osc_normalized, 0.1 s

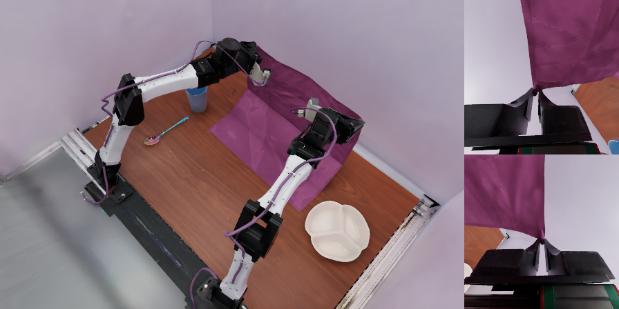R 610 -252 321, 97 -3 -25, 25 1 97, 8. L 631 195 311, 97 -4 -24, -24 3 -97, 9. Camera -99 -430 1192, 36 36 -86, 71 -71 0

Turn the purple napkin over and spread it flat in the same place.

[0.006, 0.002, 0.008, -0.001, -0.011, 0.004, 1.00, 0.000, 0.004, 0.048, -0.002, -0.031, 0.001, 1.00]
